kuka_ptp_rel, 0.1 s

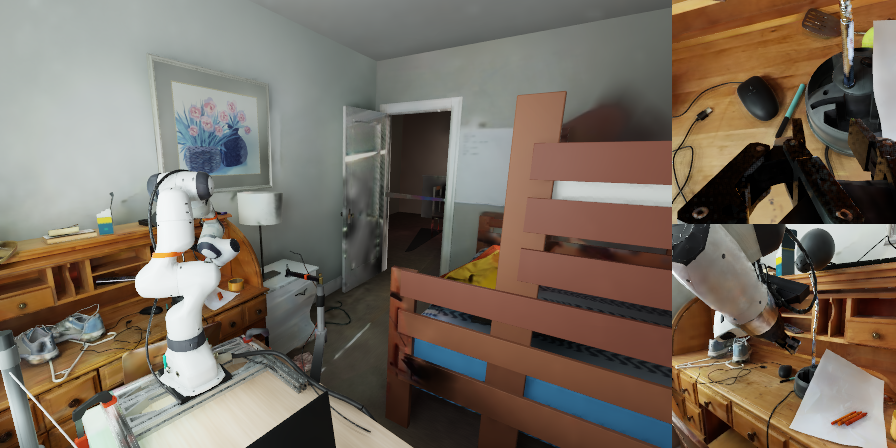R joints -27 11 -11 -137 94 133 60, 516 -236 357, 75 32 -58, 17 -94 -29, 40. Camera -1081 362 971, 68 -70 -21, -72 -70 0

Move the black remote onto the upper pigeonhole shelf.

PTP_REL {A1 0.85, A2 -0.17, A3 1.06, A4 -0.93, A5 2.63, A6 -1.39, A7 1.36}
GRIP(39.3)
